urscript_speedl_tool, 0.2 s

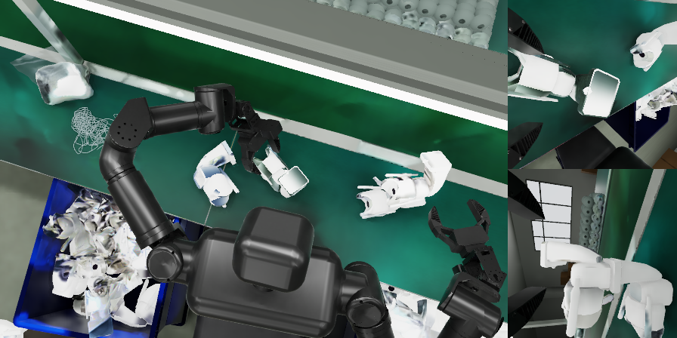R 527 1152 198, -16 32 93, -98 4 -18, 94. L 45 1315 334, 42 73 -54, -59 -24 -77, 94. Camera 1422, 0 97 24, 100 0 0

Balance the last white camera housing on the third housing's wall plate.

speedl(in_tool([0.000, 0.000, 0.000, 0.00, 0.00, 0.00]), a=5) # right
rq_move(0) # right
speedl(in_tool([-0.148, 0.045, -0.146, 0.41, -0.61, -1.26]), a=5) # left
rq_move(0) # left
